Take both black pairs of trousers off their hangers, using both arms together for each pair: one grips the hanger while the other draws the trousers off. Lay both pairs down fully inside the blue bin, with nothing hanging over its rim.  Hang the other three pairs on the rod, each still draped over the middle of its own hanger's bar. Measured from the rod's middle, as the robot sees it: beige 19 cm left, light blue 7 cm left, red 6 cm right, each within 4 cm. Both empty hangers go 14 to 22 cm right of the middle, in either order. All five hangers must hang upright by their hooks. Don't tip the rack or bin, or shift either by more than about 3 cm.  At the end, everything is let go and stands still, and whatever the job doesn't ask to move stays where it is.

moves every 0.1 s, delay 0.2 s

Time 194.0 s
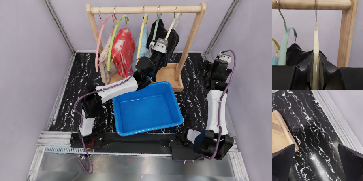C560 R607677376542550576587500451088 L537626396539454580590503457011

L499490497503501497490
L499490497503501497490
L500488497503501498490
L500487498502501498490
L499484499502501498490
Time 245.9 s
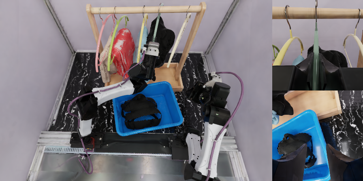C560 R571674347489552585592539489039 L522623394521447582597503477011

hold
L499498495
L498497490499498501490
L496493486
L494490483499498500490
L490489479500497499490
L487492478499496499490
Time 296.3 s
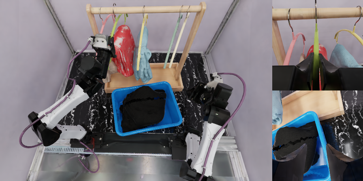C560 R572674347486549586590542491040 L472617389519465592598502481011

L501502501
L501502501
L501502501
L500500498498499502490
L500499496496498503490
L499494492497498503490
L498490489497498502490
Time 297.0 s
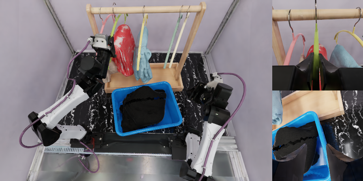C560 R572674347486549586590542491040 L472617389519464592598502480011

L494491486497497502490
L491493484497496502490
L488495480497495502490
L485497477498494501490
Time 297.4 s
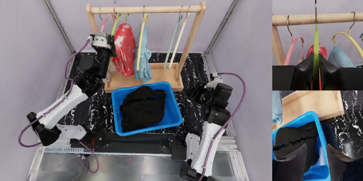C560 R572674347486549586590542491040 L473613386520465591598502479011

L482501467497494502490
L480507459496494504490
L483506447495497506490
L488506442493499509490
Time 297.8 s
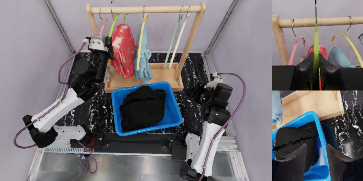C560 R572674347486549586590542491040 L470608376518463591598500480011

L495494441493506511490
L500487444494512513490
L495486452495519513490
L488491456496525512490
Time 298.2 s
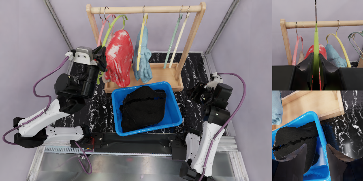C560 R572674347486549586590542491040 L467601355527463589595499470011

L479505459496529513490
L479514456496534513490
L486522458494531514490
L492528460493528515490
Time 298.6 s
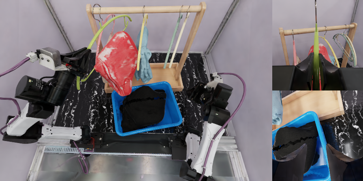C560 R572674347486549586590542491040 L456591343543461581588497452011

L492527460493522516490
L486524455494517516490
L488511456494520511490
L497498460495529506490
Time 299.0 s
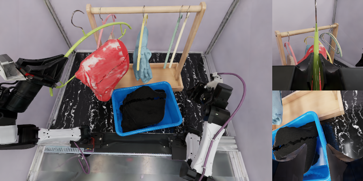C560 R572674347486549586590542491040 L438588330557460572579501438011

L520493488496526502490
L540492516495518501490
L568506534493505504490
L583514540493495506490
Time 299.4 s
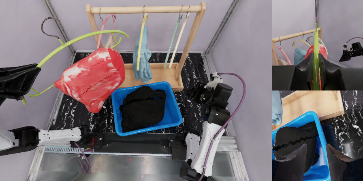C560 R572674347486549586590542491040 L430581317572454551557499418011

L582526531493487508490
L570532521494485507490
L550528512496485504490
L538524505497487501490
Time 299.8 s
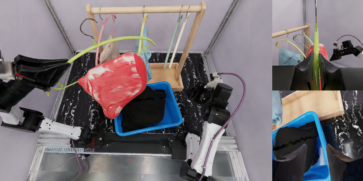C560 R572674347486549586590542491040 L452585323579460546550497413011

L529522502497485499490
L519522511496477498490
L522528514496473499490
L532533507498477502490
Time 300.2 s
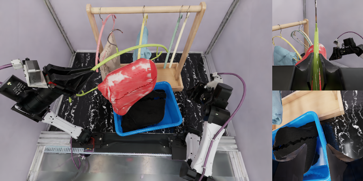C560 R572674347486549586590542491040 L466592323573461556558494419011

L554535507501477505490
L572537511503476509490
L582532524504475512490
L586527532504477513490
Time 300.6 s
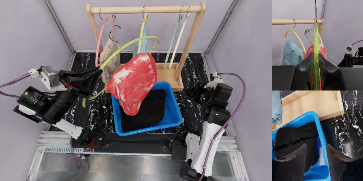C560 R572674347486549586590542491040 L472597327558462572573486434011

L580518543503479512490
L569507549503480509490
L552503557502482504490
L544506561502483502490
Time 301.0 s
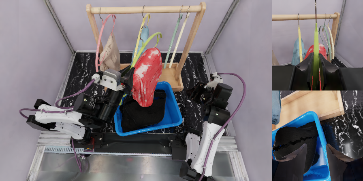C560 R572674347486549586590542491040 L499606337539466586591497458011

L538519566502485505490
L537529569501487508490
L534528564500491510490
L532520557500495510490
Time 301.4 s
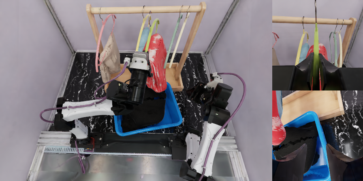C560 R572674347486549586590542491040 L512608359515465592598494481011

L524509542501499508490
L518505532501502508490
L516505519501505509490
L516507511500505510490
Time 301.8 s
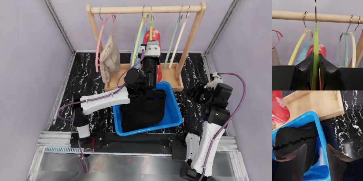C560 R572674347486549586590542491040 L516611374505466594599493492011

L518509507500506511490
L518510506500505511490
L517510505500505511490
L516510505500505511490
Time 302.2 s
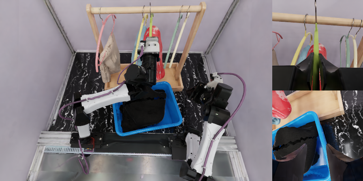C560 R572674347486549586590542491040 L516610376506465594599492491011

L515510505500504510490
L513510505499503509490
L509509504499502507490
L506508502498501505490
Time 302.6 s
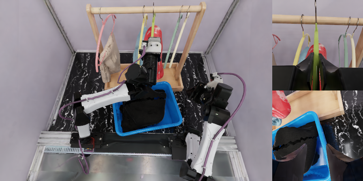C560 R572674347486549586590542491040 L518611376511464593599498488011

L501504501
L498501500
L496499500
L496498499
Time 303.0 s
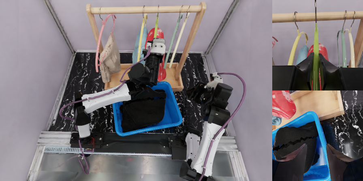C560 R572674347486549586590542491040 L521613377515466593599503486011

L496498499
L496498499
L496498499
L496498499
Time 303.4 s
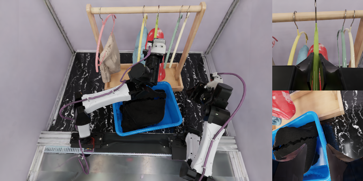C560 R572674347486549586590542491040 L521613377515466593599503485011

L496498499
L496498499
L496498499
L496498500
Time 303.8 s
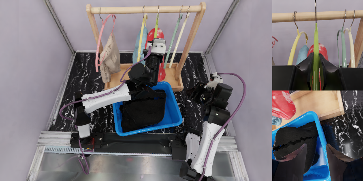C560 R572674347486549586590542491040 L521613377515466593599503486011

L497499500
L498499499
L499499499
hold
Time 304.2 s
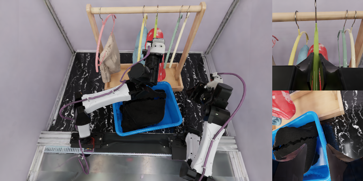C560 R572674347486549586590542491040 L520613377513467593599502487011

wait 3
L503500505500501501490
L506500510499501502490
L507499517
L509500523
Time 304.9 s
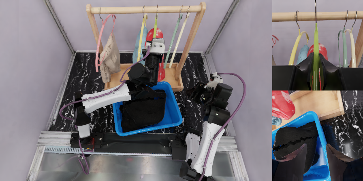C560 R572674347486549586590542491040 L520613377513467593599501487011

L512506526499502503490
L516511527499503504490
L518516523500504505490
L517517520500504504490
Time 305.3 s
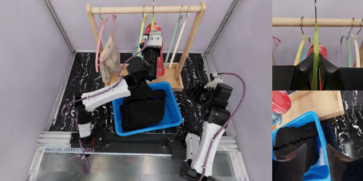C560 R572674347486549586590542491040 L518610383509467594599498490011

L516517517501504503490
L515519516500504502490
L515521515500504502490
L514524515500504502490
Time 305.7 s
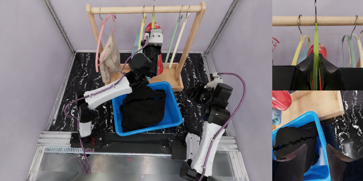C560 R572674347486549586590542491040 L519612387509466594599499490011

L514528514500503503490
L513533514500502504490
L513537512499502506490
L512541511497501507490
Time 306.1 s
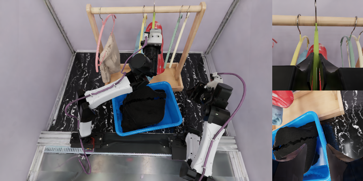C560 R572674347486549586590542491040 L519612388510465593599497488011

L510537511496501508490
L507526508497501506490
L506515505499501503490
L505512505
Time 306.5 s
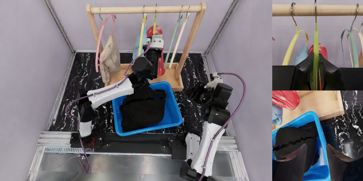C560 R572674347486549586590542491040 L521620390512466593599501488011

L505512505499501502529
L505512505499501502529
L505512504499501502526
L505518505497499504500
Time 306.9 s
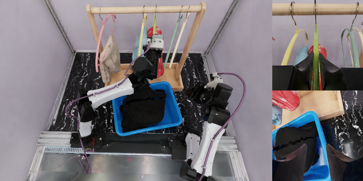C560 R572674347486549586590542491040 L521619390512465593599500487024

L504520505495499506500
L504518504496498505500
L503514504496498505500
L500505498496497505500
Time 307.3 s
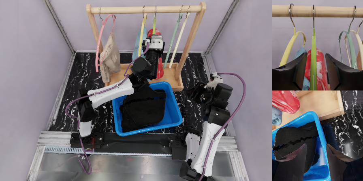C560 R572674347486549586590542491040 L522620390514464592599499485039

L498497493495496506500
L496480478497497504500
L494461464499498501500
L479456458503501497500
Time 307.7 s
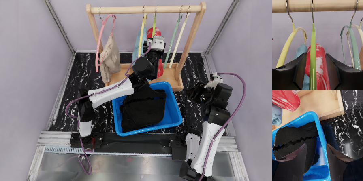C560 R572674347486549586590542491040 L522622391513469594599505488039

L463459457505503494500
L447474474504502495500
L444484490504501495500
L459493505504500496500
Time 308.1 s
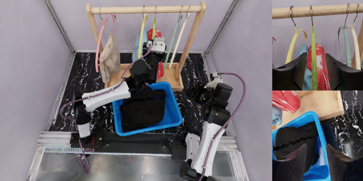C560 R572674347486549586590542491040 L516616380516468593599505484039

L476502515502499498500
L494503511
L502501504
L505499499
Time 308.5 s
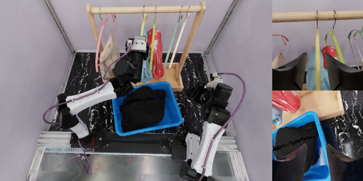C560 R572674347486549586590542491040 L504614383513466593599503488039

L505500499
L504500499
L504500499
L503500499
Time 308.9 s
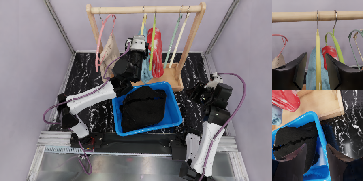C560 R572674347486549586590542491040 L504615383513466593599502487039

L502500499
L502500499
hold
hold
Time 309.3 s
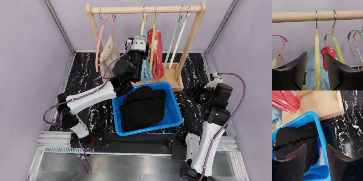C560 R572674347486549586590542491040 L505615383514466593599503486039

hold
hold
hold
hold
